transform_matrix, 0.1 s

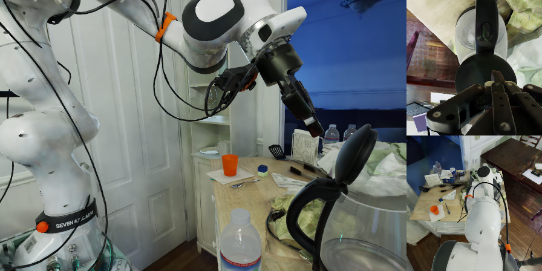R 306 -489 305, 10 -49 -87, 98 20 0, 0. Camera -124 -618 384, 70 69 -20, 70 -72 -4
matrix: -0.174 0.980 0.099 0.306 0.849 0.200 -0.488 -0.489 -0.498 0.000 -0.867 0.305; gripper: 0.000

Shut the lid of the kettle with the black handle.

matrix: -0.172 0.980 0.100 0.307 0.849 0.199 -0.489 -0.500 -0.500 0.001 -0.866 0.303
